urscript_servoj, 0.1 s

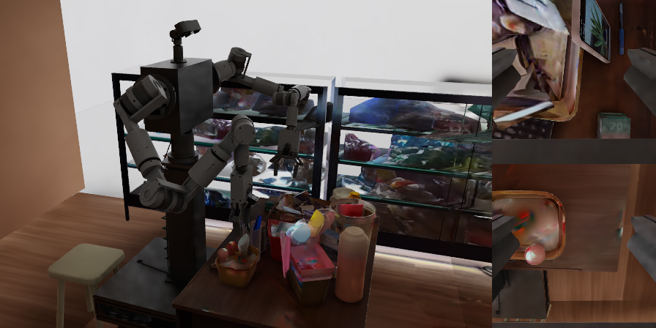R joints 129 -52 -81 -99 52 138 27, 398 -471 257, 0 2 -100, 1 -100 -2, 74. L joints 24 61 -16 -109 -68 66 -6, 383 104 218, 2 -43 -90, -100 -5 0, 73. Camera 849 -1678 947, -32 88 -34, 94 34 0
servoj([2.2596, -0.9024, -1.4208, -1.7299, 0.9142, 2.4098, 0.4738]) # right
rq_move(0) # right
servoj([0.4169, 1.0589, -0.2775, -1.9019, -1.1865, 1.1531, -0.1054]) # left
rq_move(5) # left

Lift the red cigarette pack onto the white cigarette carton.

servoj([0.2795, 1.1778, -0.2801, -1.7425, -1.3058, 1.2293, -0.0805]) # left
rq_move(0) # left
